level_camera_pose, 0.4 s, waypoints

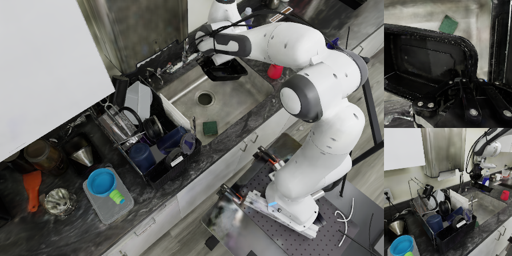R 64 970 776, -12 99 -8, -83 -15 -54, 11. Camera 1367, 0 89 45, 100 0 0
R516742444488599492417485446011

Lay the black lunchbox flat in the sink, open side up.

R531781450514596523427526436000
